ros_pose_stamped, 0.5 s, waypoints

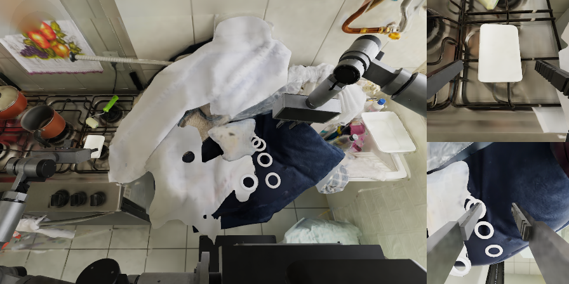R 463 -92 295, 20 8 -98, -6 -99 -9, 39. L 466 718 100, 57 2 -82, 0 -100 -3, 92. Camera 83 159 893, 47 0 -88, 0 -100 0
right_pose: {position: {x: 0.4629, y: -0.0917, z: 0.2946}, orientation: {x: -0.994, y: 0.032, z: -0.099, w: 0.041}}
right_gripper: {position: 0.0390}
left_pose: {position: {x: 0.4662, y: 0.7181, z: 0.1003}, orientation: {x: -0.954, y: 0.006, z: -0.300, w: 0.012}}
left_gripper: {position: 0.0916}

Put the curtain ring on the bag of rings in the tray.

right_pose: {position: {x: 0.4461, y: -0.0278, z: 0.2397}, orientation: {x: -0.958, y: 0.271, z: -0.084, w: 0.048}}
right_gripper: {position: 0.0376}
left_pose: {position: {x: 0.4662, y: 0.7181, z: 0.1001}, orientation: {x: -0.954, y: 0.006, z: -0.300, w: 0.012}}
left_gripper: {position: 0.0919}
